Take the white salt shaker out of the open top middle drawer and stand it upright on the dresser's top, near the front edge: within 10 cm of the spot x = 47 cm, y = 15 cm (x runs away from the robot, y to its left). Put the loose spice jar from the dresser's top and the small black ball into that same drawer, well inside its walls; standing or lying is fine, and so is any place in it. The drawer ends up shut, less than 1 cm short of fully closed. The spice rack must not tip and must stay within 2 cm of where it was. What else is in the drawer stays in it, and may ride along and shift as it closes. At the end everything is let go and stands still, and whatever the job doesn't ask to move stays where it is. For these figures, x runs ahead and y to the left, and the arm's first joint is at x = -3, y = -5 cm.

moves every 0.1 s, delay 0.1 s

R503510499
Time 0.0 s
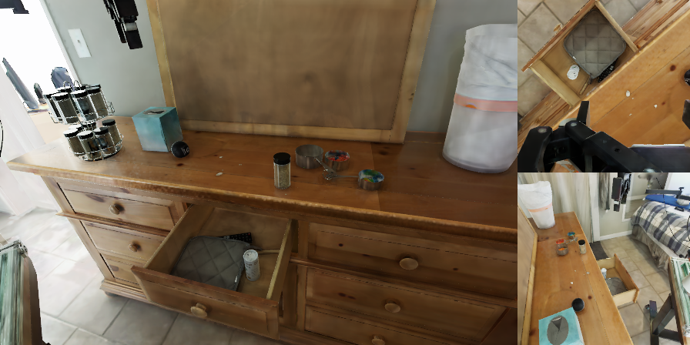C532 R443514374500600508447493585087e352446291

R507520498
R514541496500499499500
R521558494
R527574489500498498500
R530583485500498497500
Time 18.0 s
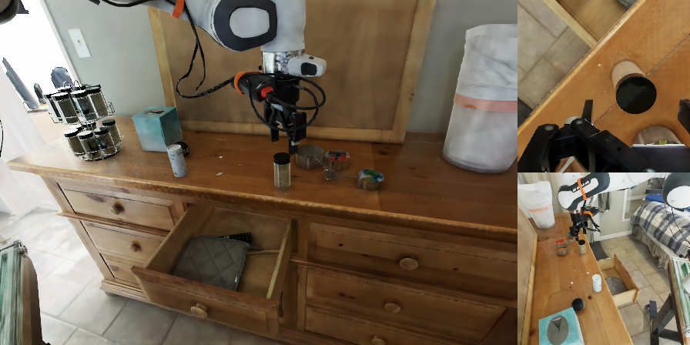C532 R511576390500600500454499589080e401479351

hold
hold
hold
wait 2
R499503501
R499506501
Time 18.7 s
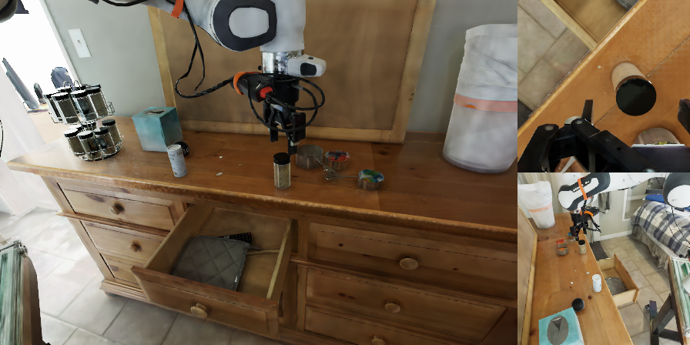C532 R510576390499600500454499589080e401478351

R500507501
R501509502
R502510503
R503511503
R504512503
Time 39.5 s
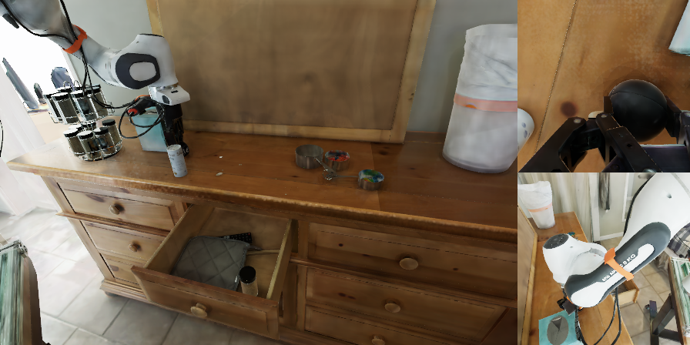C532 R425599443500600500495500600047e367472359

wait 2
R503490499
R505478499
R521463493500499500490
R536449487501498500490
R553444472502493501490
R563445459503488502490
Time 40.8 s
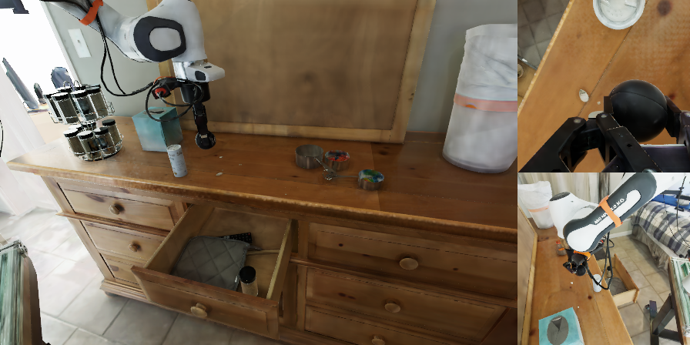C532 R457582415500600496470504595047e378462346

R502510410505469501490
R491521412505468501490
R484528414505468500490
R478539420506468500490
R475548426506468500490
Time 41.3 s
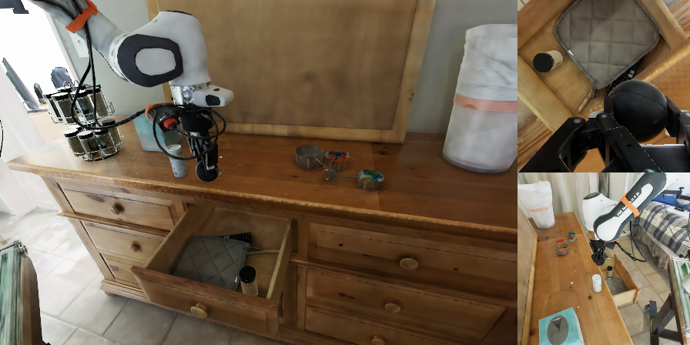C532 R459592382499600496437503578047e382456334

R475559437506468500490
R476567448506470500490
R482576463505472499490
R489584471503474498490
R497590482502477497490
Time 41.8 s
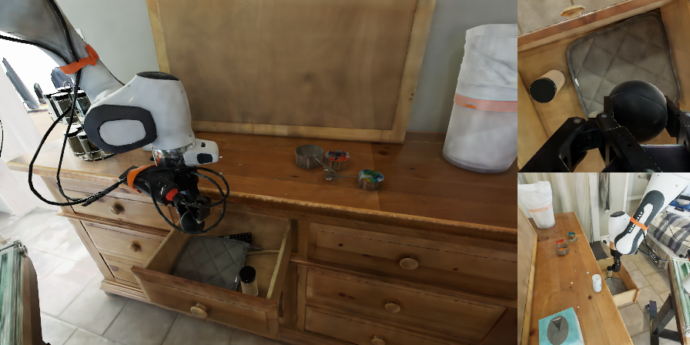C532 R450617362497600500413498549047e391461335

R503593489501480497490
R508586496501485497490
R513578501502489497490
R516564504502493497490
R516551505502496496490
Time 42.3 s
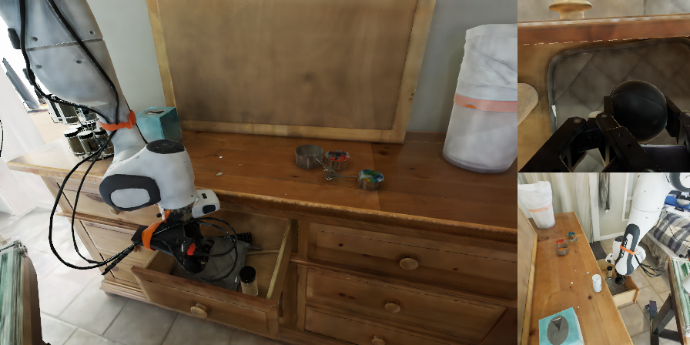C532 R447648359496600499405496532047e410480344

R516536504502498496490
R515525503501499495490
R513513501501499495490
R513504500501499495490
R512499499501499495490
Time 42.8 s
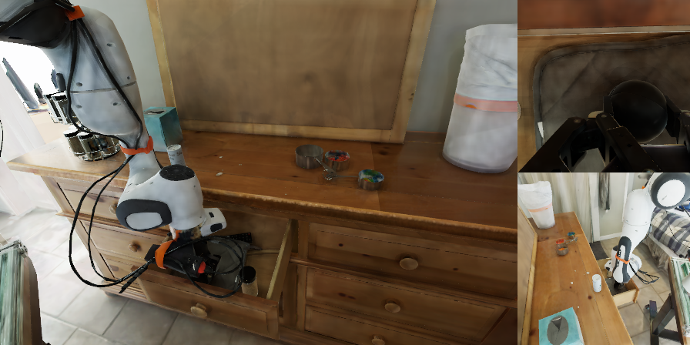C532 R448659361496600499405496531047e417491346

R511498499501499496490
R511498499501499496490
R511498499501499496490
R510498498501499496490
R506499498
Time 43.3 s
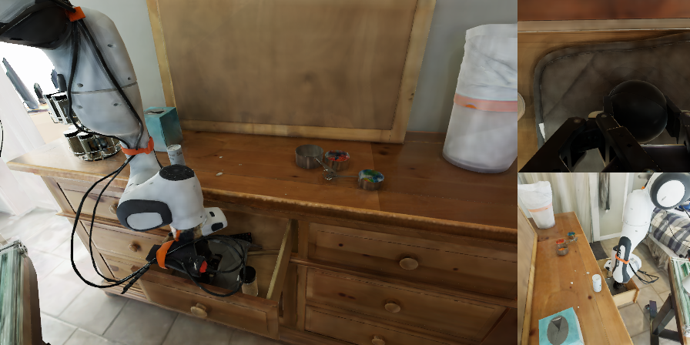C532 R451659361498600500405498530047e417492346

R503500498
hold
hold
hold
hold
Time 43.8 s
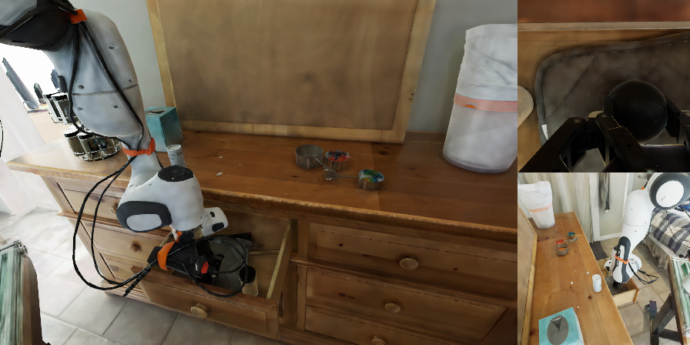C532 R451659360500600500405500530047e418492346

R499499500500500500539
R499499500500500500539
R499499500500500500539
R499499500500500500532
R498499500500500500523
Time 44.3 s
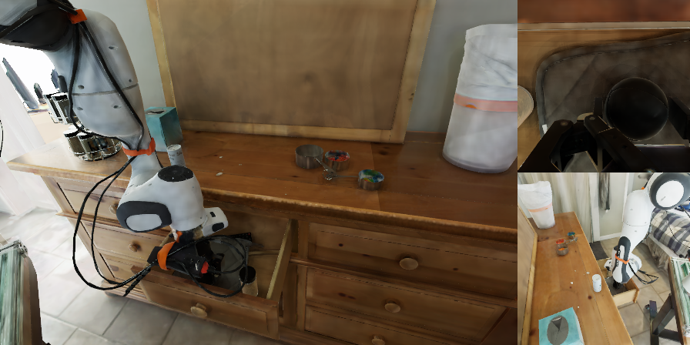C532 R452659360500600500405500530073e418492346

R498499500500500500514
R498499500500500500505
R499499499
R499499499
R499499499
R499499499
R499499499
R499499499
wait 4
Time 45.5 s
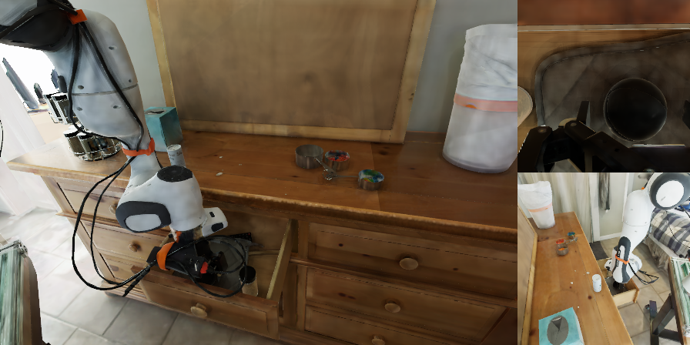C532 R451659360500600500405500530087e417491346

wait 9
R500490500
R500481500
R500462497
R499447494501500500500
R497433485508500498500
R495444485508499498500
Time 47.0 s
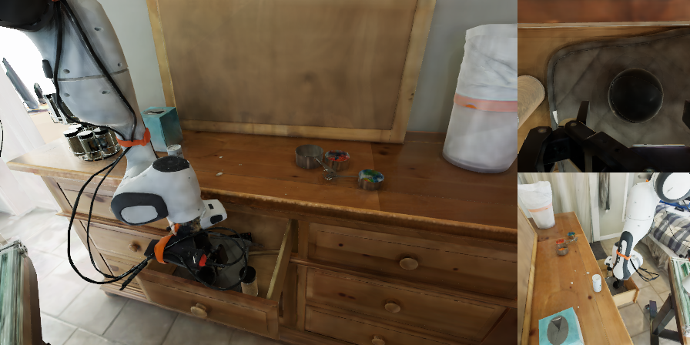C532 R453648361502600503405501531087e415483340

R494444479512499498500
R497455478510499497500
R497461472511498497460
R497468472510497496460
R496464462514497495460
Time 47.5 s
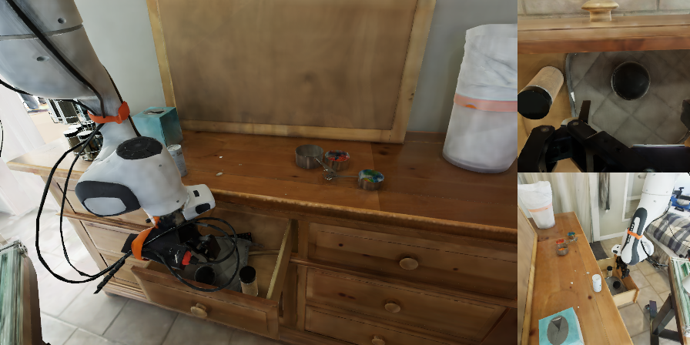C532 R452631353507598517405501532074e415470316

R496475448513497495460
R496485436513497496460e499500390
R497510429507498498460e509515412
R497533430502498500460e519529436
R498553452498498503464
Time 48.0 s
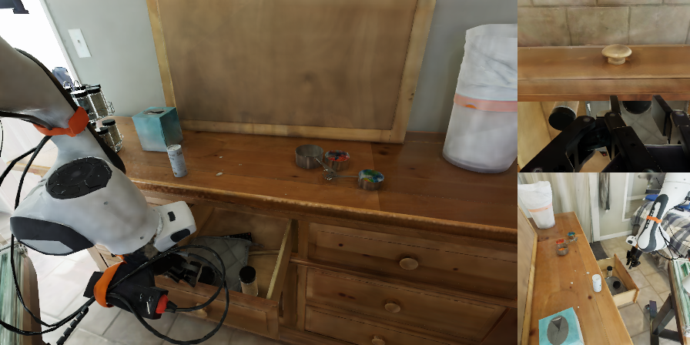C532 R451627328510596526405502531026e417469290

R499566476495497504474
R504566497496497504484
R508564507496497502493
R509553509497498501500
R508543507
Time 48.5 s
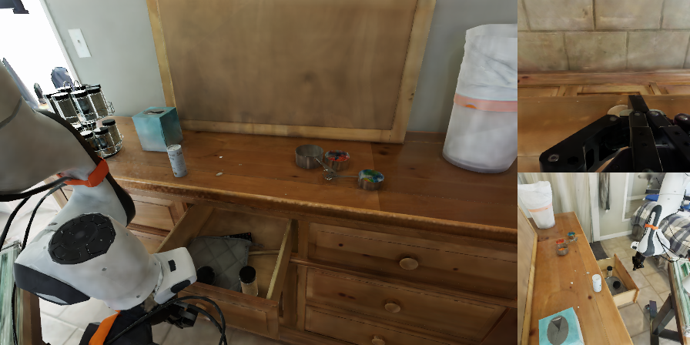C532 R450646322506598521404499529000e427481286

R507531503
R507522500
R506516499
R505512499
R504511499
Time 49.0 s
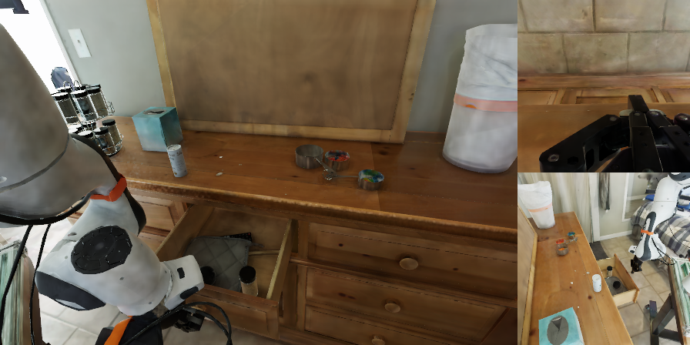C532 R451650323506598521405499530000e432488287

R504511500
R503510500
R502508501
R501505501
R501502500
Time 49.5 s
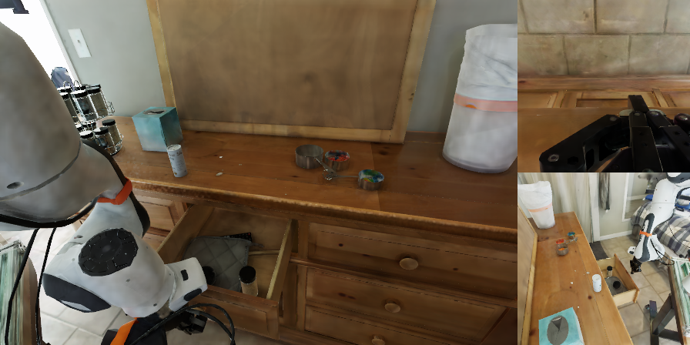C532 R451653323505598520404499529000e433489288

hold
R500498499
R500498499
R499498499
R499498499
R499498500
R499498500
R499498500
R499498500
R499498500
R499498500
R499498500
R499498500
R499498500
R499498499
R501498506502500500500
R503498512
R505498518504500499500
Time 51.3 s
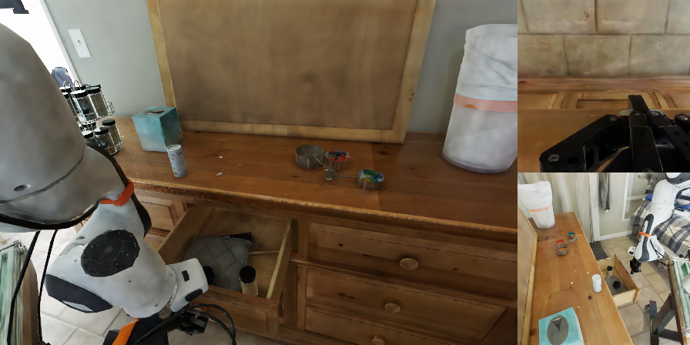C532 R452653323506598520404500529000e433490289

R506499521505500499500
R508500525506501499500
R509501527506501499500
R512503533508501498500
R514504538509502498500
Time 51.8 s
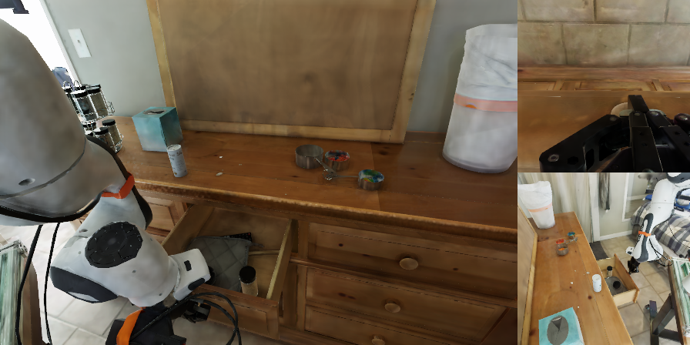C532 R453651329506597524404500527000e433490288

R518505553512502497500
R523504567515501496500
R527504580517500495500
R529503588519501495500
R530503591519502495500
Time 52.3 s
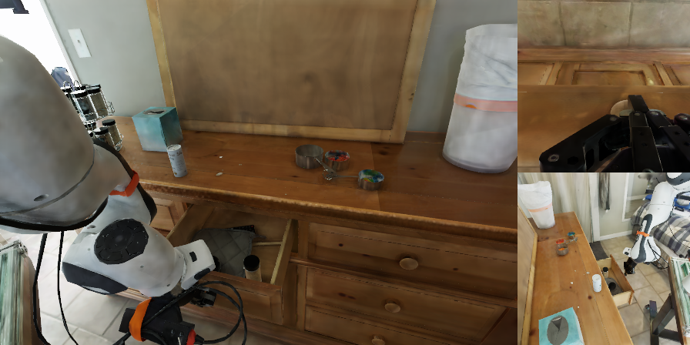C532 R456651342509594534404500527000e435496286

R531503591520502495500e517550499
R531503590520503495500
R530503588519503496500
R529503582518503496500
R528503577517503496500
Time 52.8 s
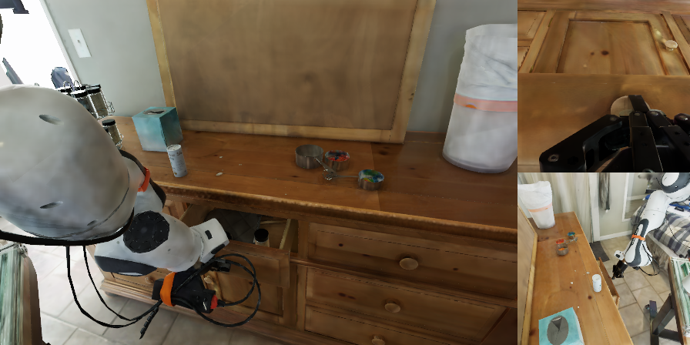C532 R463650367513586550403500526000e439507286

R525503568514503497500
R523503560510504498500
R521503550507503499500
R519503544505503499500
R516503539504503499500
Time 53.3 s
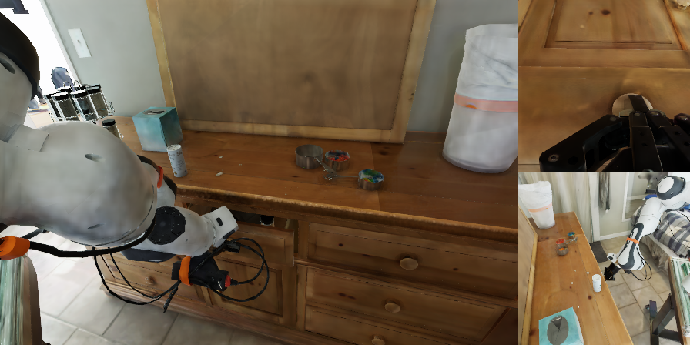C532 R468650381515581557403500526000e441515288

R514503536504503500500
R513503535503503500500
R513502534503503500500
R513501534503503501500
R513501535503503501500
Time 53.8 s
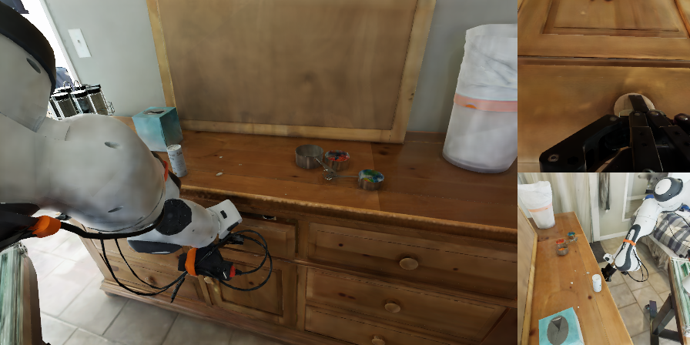C532 R470650387516580558403501526000e441516293

R513500535503503501500
R513500535503503501500
R511501531503503501500
R509501527503502501500
R508502523503502502500
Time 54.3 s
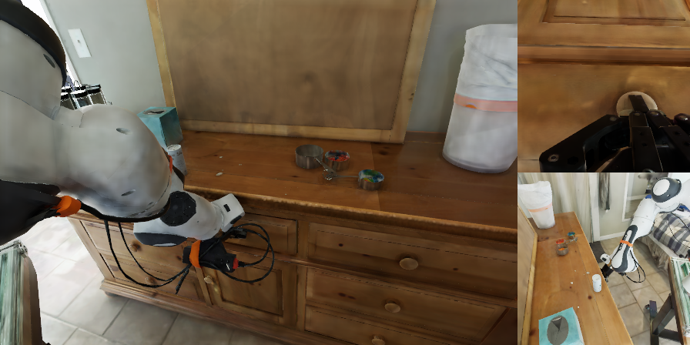C532 R472649391517580557404501527000e442515296

R508502523503502501500
R508502523503502501500
R508502523503502501500
R508502523503502501500
R508502523503502501500
R502498506501501501500
R496494488500500500500
R492487474498500501540
R487480460497500502540
R483476452495500503540
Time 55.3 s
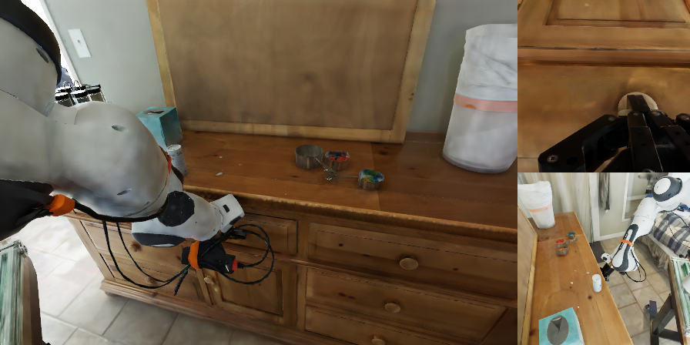C532 R471647386517581556404501528012e441512294

R481474448492500504540
R481477457492500505540
R481482465492500505540
R486488479494500505540
R489494489496500504539
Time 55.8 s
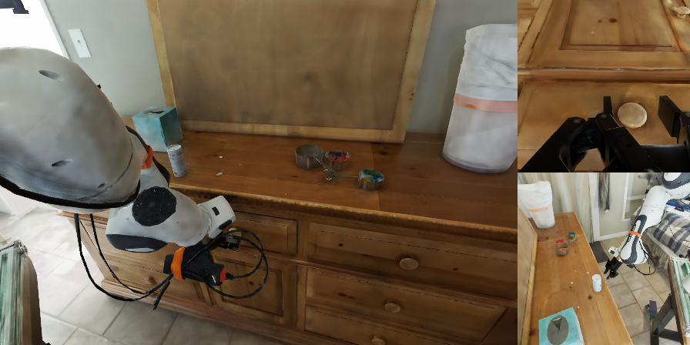C532 R467639372516585550404502528057e437500289

R492499495498501504529
R494502498498501504520
R495503499499501504511
R497503499499501503500
R498502500
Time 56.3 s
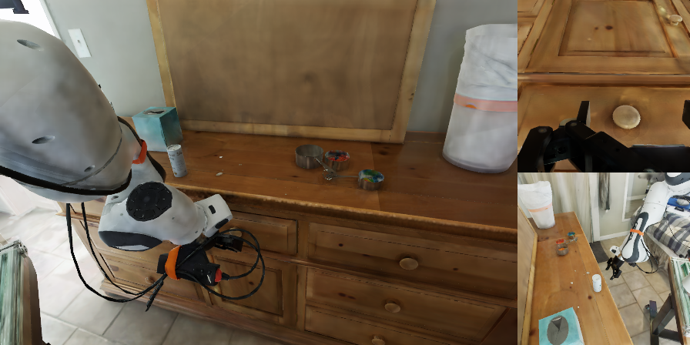C532 R466639370514586549404500528086e436496289

hold
R500500502
R500500502
hold
hold
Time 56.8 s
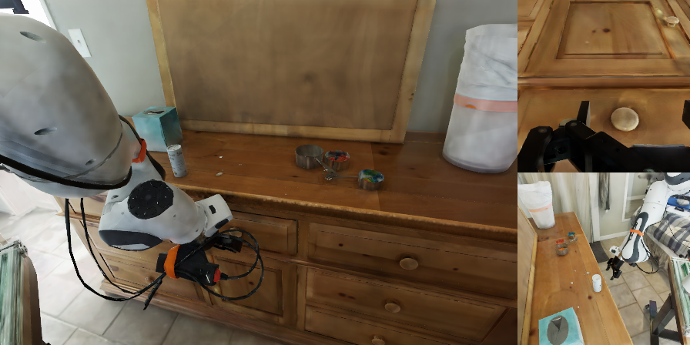C532 R465639370514587548404499529086e436495290

hold
hold
hold
hold
hold
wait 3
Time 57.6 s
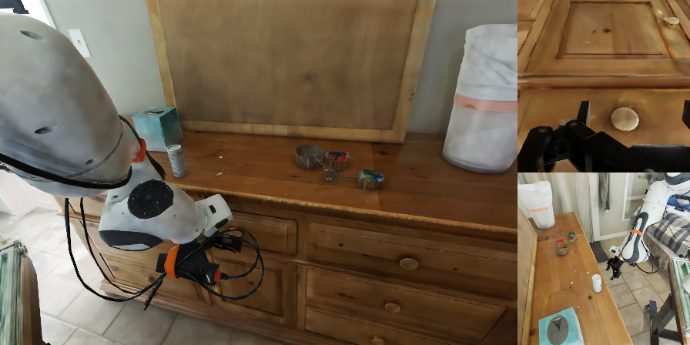C532 R465639370514587548404500528086e436495291

hold
hold
hold
hold
hold
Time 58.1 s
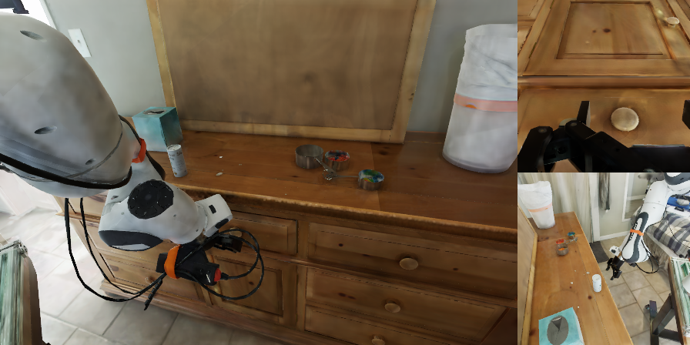C532 R465639370514587548404500528086e436495291

hold
hold
hold
hold
hold
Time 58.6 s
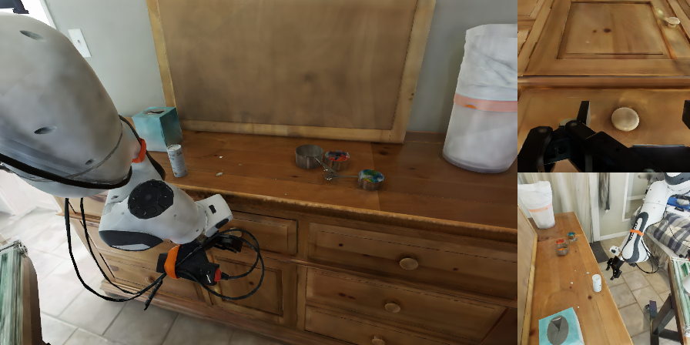C532 R465639370514587548404500528086e436495291

done
